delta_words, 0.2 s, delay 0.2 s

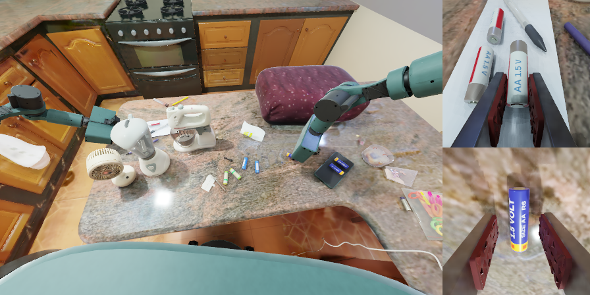R 288 497 295, -1 100 1, -53 1 -85, 28. L -376 500 413, 79 57 21, 25 0 -97, 14. Base. Head 5 57. Camera 523, 0 84 55, 100 -1 0

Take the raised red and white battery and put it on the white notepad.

R down 11 near 1 tipaway 0 close 11 L down 4 away 2 tipaway 0 open 11 B500500500
